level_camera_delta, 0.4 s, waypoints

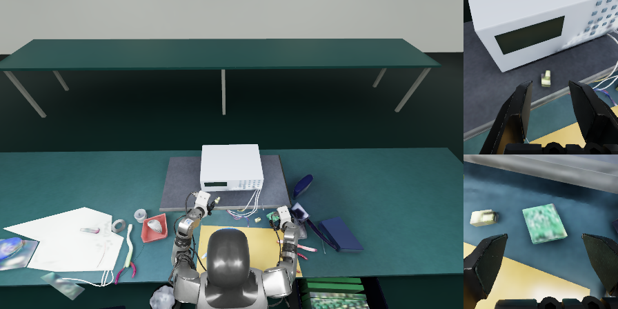R 254 1056 477, -22 71 67, 96 3 29, 77. L -93 905 499, 34 51 79, 92 -1 -39, 37. Camera 1111, 1 75 66, 100 -1 0

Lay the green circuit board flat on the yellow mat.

R496506512500499498499 L501500500501501500501
